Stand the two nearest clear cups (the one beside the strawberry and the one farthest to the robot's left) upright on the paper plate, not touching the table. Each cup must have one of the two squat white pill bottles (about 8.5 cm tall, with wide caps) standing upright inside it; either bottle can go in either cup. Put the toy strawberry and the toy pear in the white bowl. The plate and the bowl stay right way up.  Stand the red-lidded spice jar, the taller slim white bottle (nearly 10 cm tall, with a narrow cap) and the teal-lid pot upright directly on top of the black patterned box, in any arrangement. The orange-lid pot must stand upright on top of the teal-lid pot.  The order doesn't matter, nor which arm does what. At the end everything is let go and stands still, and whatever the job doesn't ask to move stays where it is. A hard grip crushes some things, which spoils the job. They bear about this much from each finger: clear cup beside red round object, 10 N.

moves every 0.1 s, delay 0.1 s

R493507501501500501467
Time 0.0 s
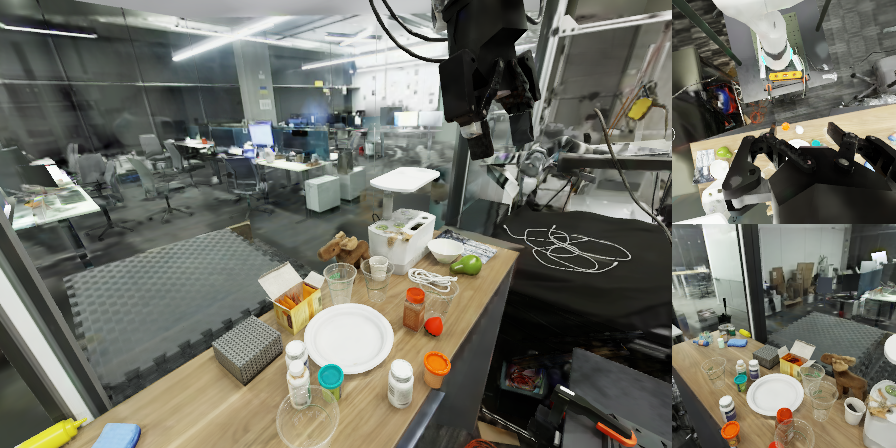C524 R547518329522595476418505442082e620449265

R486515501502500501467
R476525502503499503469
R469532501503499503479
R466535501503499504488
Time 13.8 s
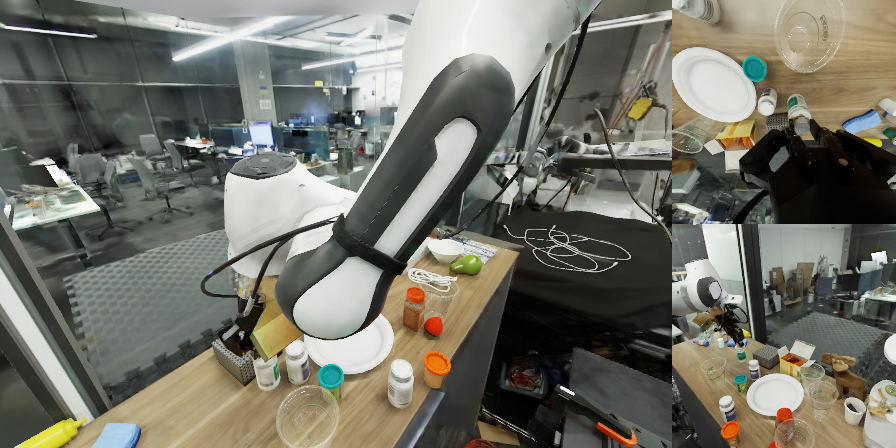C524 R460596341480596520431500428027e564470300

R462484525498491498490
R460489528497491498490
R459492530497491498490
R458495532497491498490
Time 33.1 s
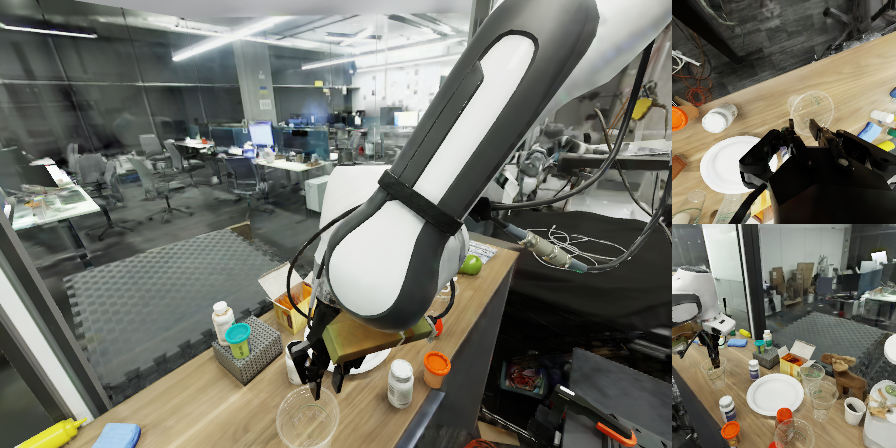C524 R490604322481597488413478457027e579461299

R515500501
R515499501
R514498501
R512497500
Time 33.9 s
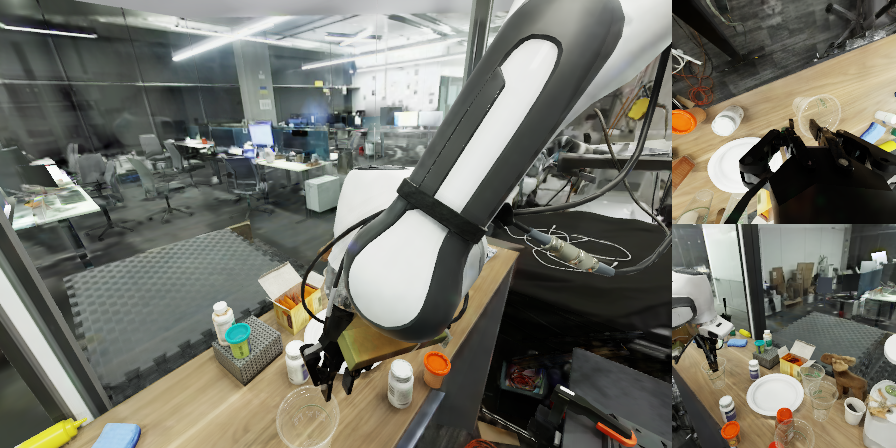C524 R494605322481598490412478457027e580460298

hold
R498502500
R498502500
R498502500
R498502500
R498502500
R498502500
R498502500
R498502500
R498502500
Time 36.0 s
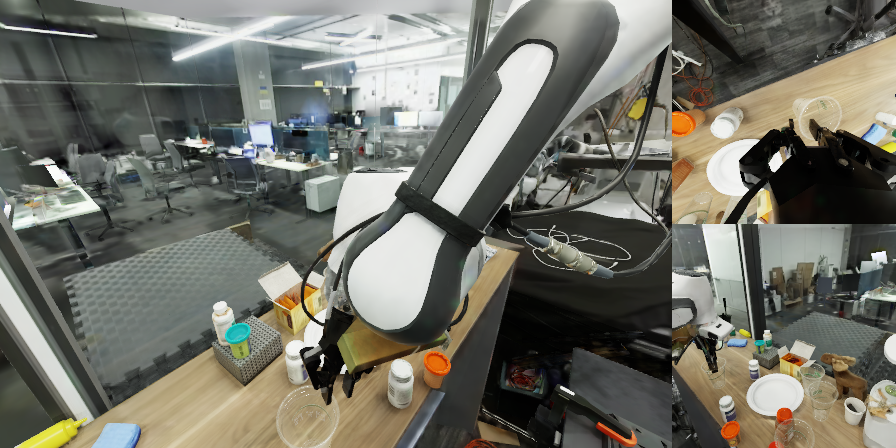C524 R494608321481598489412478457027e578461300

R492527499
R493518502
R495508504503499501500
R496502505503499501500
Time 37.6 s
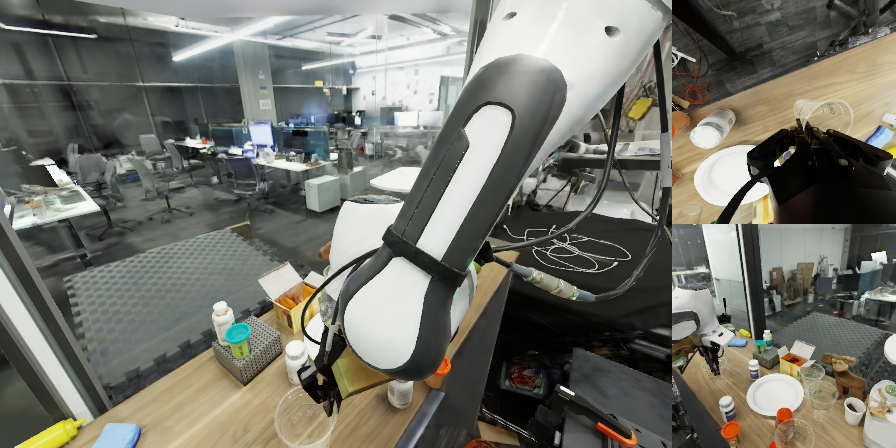C524 R491613322479597491413477457002e575464302

R515462529
R518466536
R518474541
R516480542498497499498
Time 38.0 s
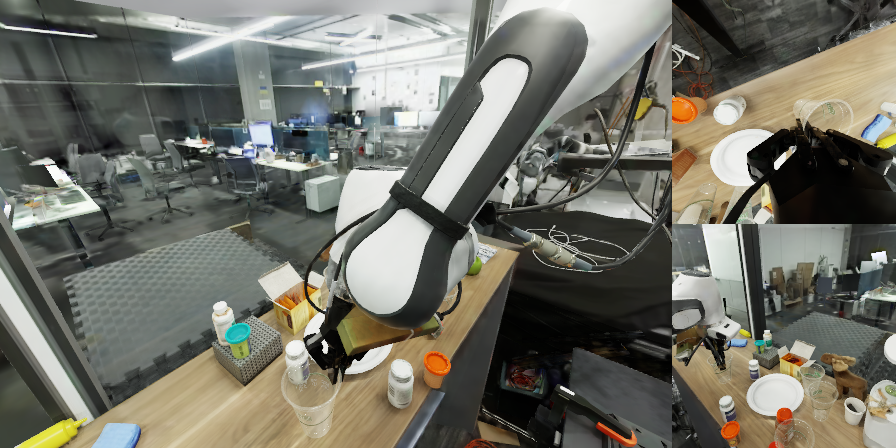C524 R494605331480598493412478458002e580461301

R512485542497497499498
R509487543497497500498
R506490545497497500498
R504493546497498500498
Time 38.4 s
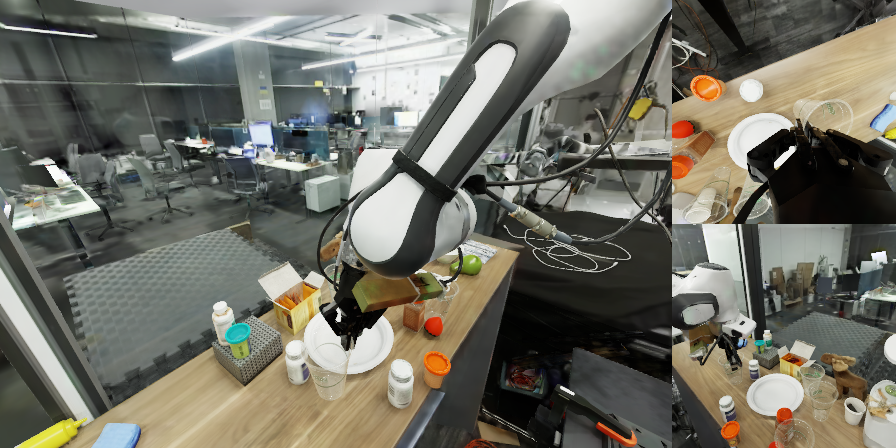C524 R501602346481598493412480458002e584460304

R501497547497498500498
R498501547497497501498
R495507547497497501498
R493511546497497501498
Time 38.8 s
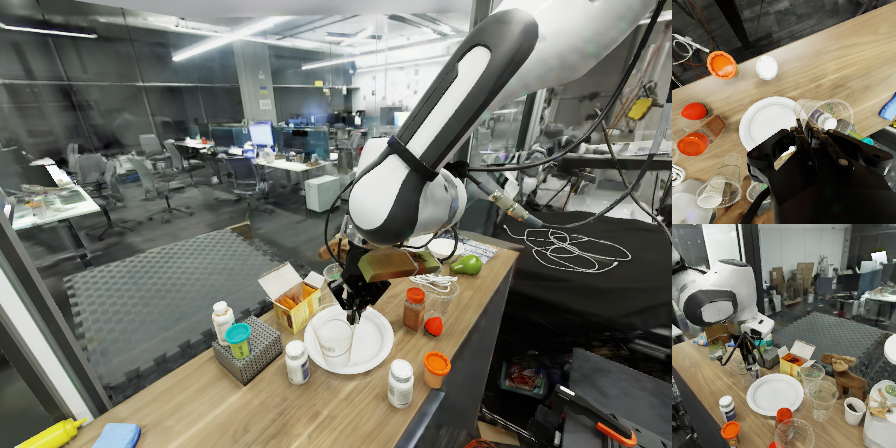C524 R503601360480598493411479459002e584462309

R493510534497497500498
R492515527497496500498
R491517520497496500498
R492518516498496500498
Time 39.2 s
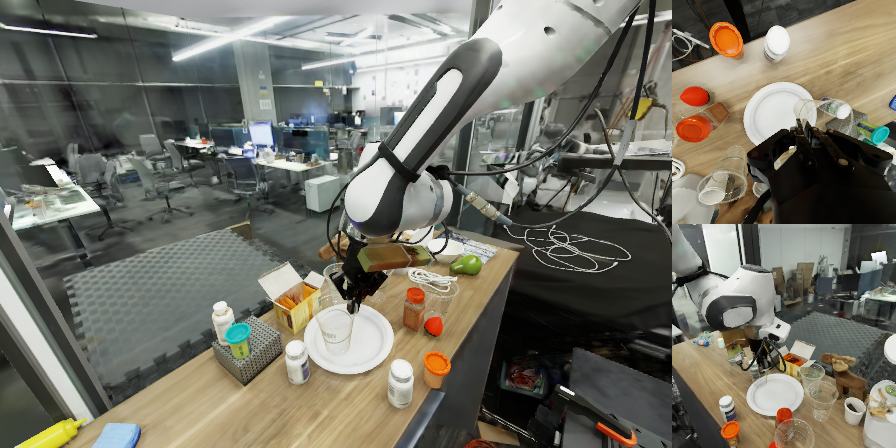C524 R503605369480598493411479459002e582467315

R493516514498497500498
R493514511498497501498
R493512509498497501498
R493510508499497501498
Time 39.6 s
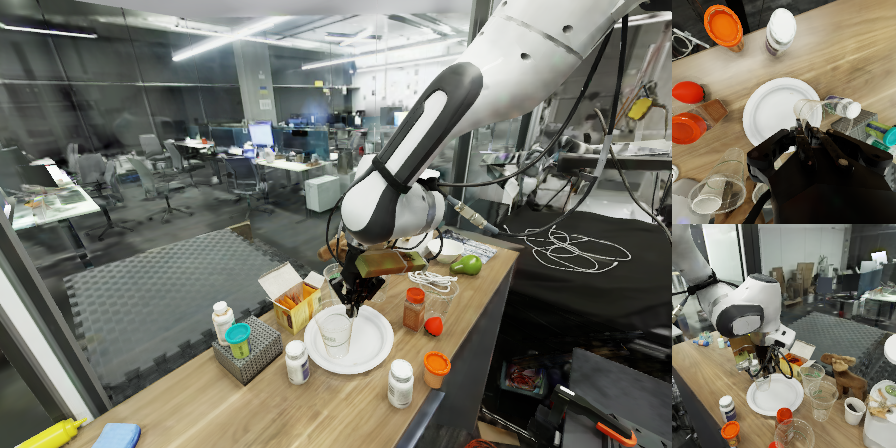C524 R502611371481598491411479459002e580470318

R494509507499497501498
R494509507500497501498
R494509507500497502498
R494507507500497502498
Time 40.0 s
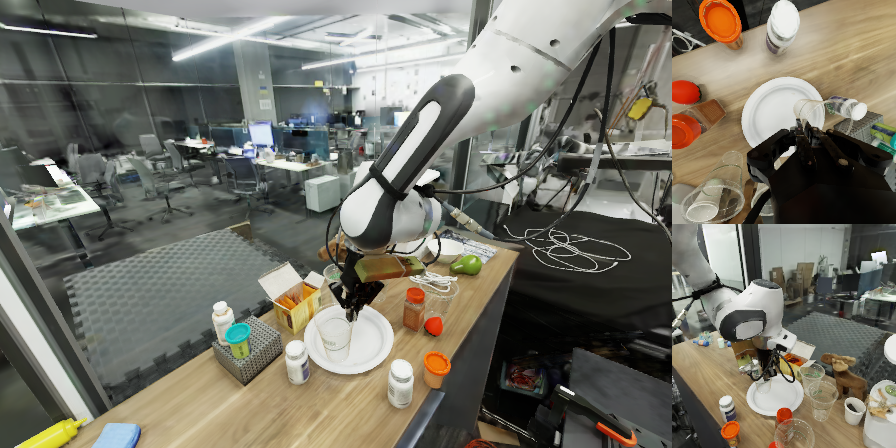C524 R502613371481598491411479458002e580472320

R494504506500497502498
R494505505
R494505505
R494504505
R494504505
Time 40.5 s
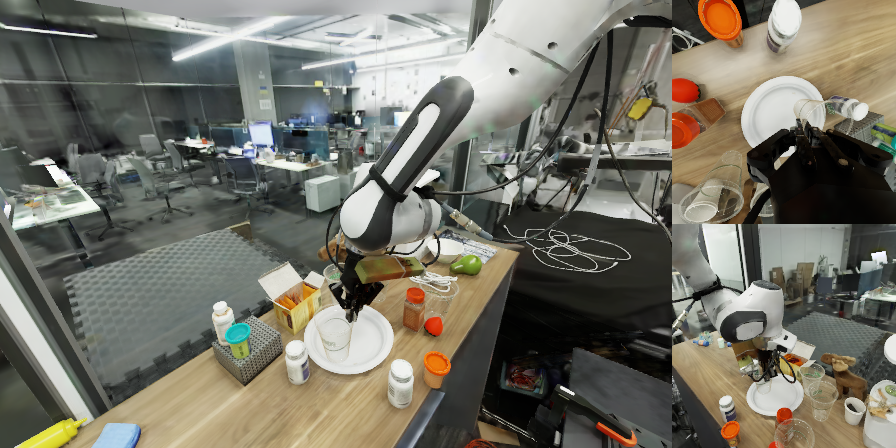C524 R502613372481598491412479457002e579472320

R495504505
R496504504
R496504503
R497504502
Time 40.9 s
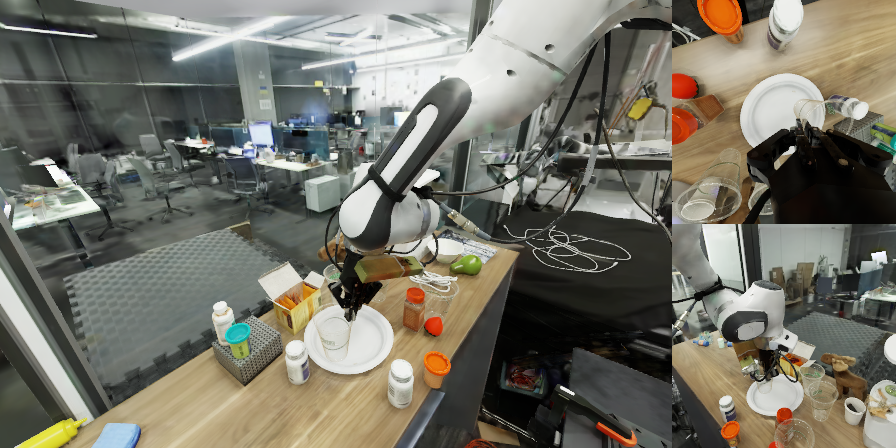C524 R502614372481598491413479456002e579473321

R497504501
R498504501
R498504501
R498502501499500501522
R498501501499500501522
R498500501499500501520
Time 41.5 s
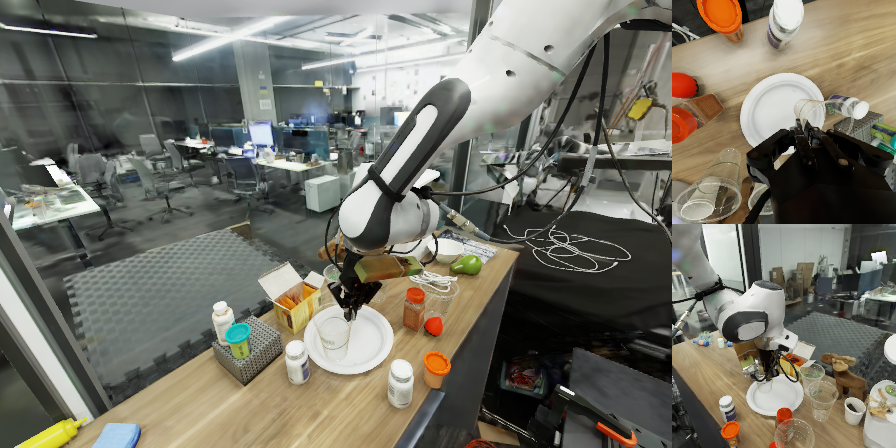C524 R502614373481598491413479456008e579473321

R497498501499500501511
R499486502
R502476504
R507463505499498501500
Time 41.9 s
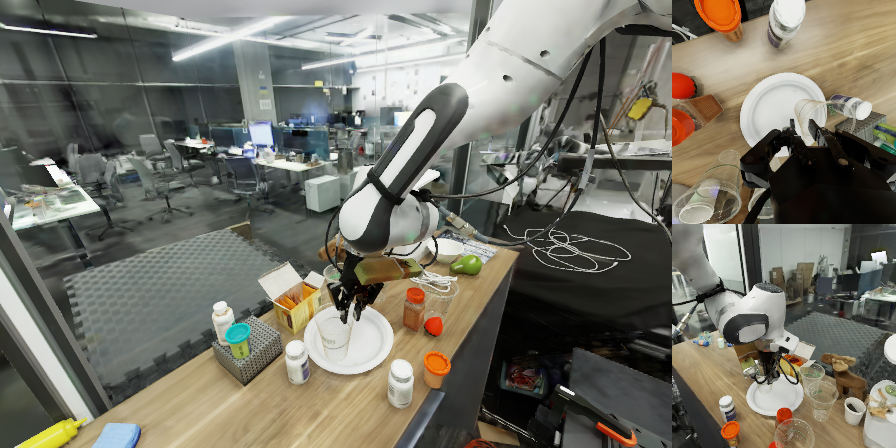C524 R501615373481598491412479457024e579473321

R512452504499497500500
R519448503500489500540
R525449502502482501540
R531458501503476501540
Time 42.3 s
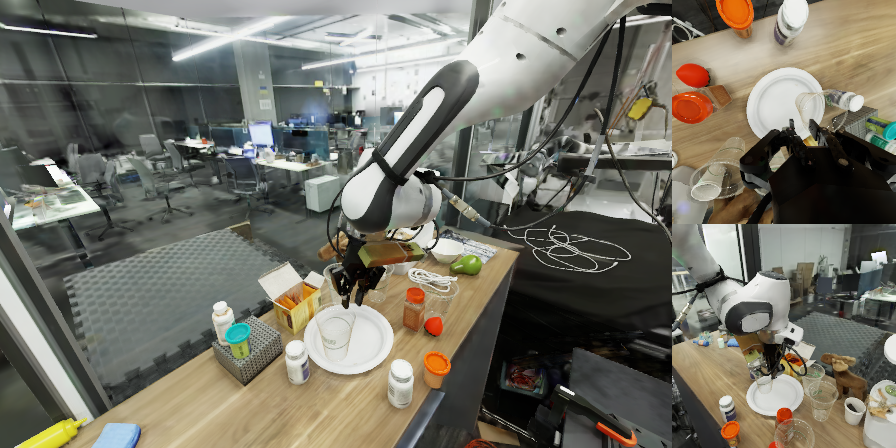C524 R504604378480598492416479450035e583469319

R537469500503474501531
R539479499504473500522
R539484498504472500513
R537487497504472500500
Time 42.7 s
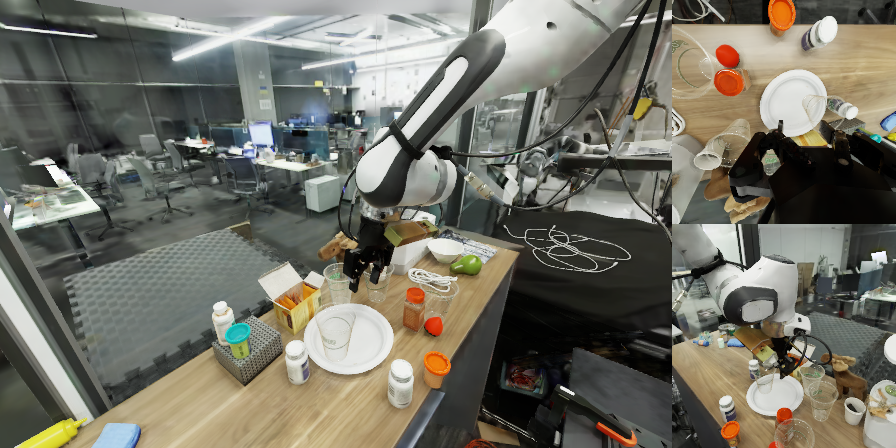C524 R511599381480598492430480432064e588466317

R536488497504471500500
R535489498505471500500
R535490498505471500500
R534491498505471500500
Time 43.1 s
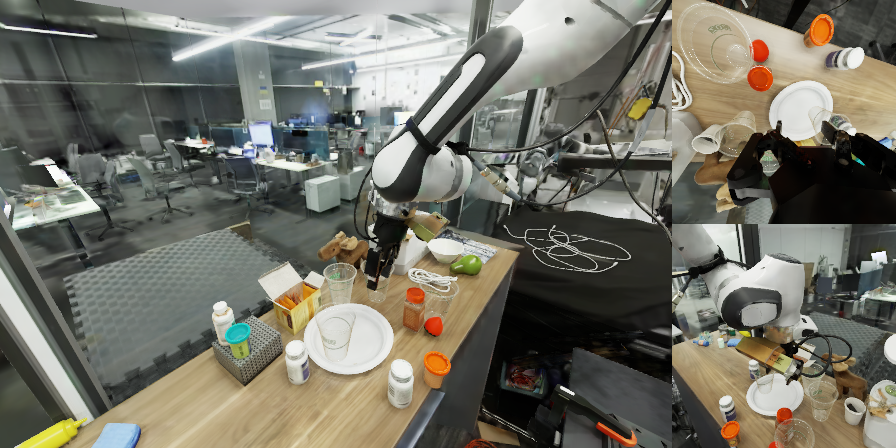C524 R520599384481598492451484414066e593464317

R534492498505472500500
R534492499505472500500
R534493500506472500500
R534494500506471501500
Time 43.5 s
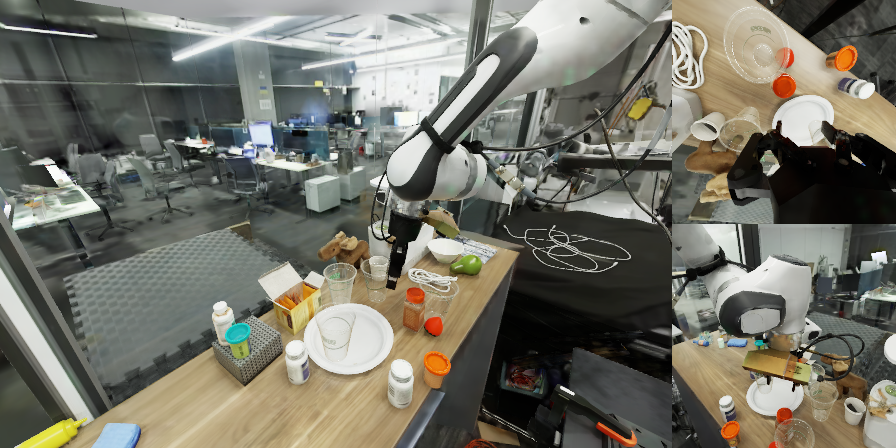C524 R530600386482598493480489403066e597464318

R534496501506471501500
R532499501506473501500
R529500501506477501500
R523501499505480501500
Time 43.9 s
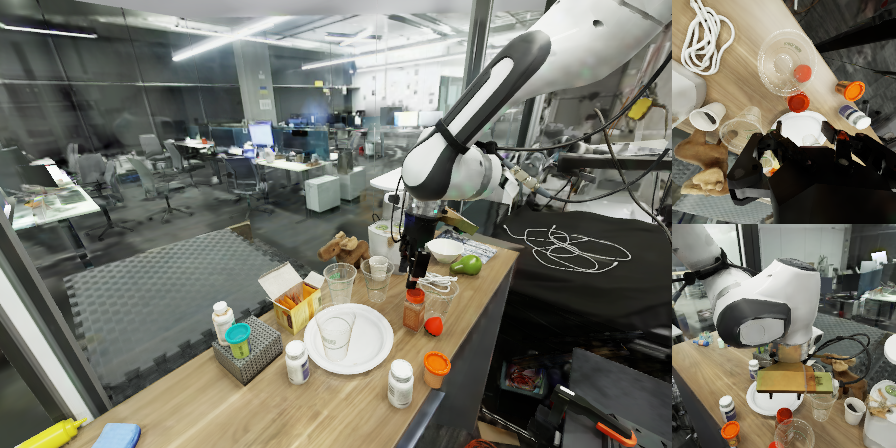C524 R539602389483598493506494400066e600463318

R516499497504486500500
R509500496503489500500
R505502496503491500500
R503504495503491501500
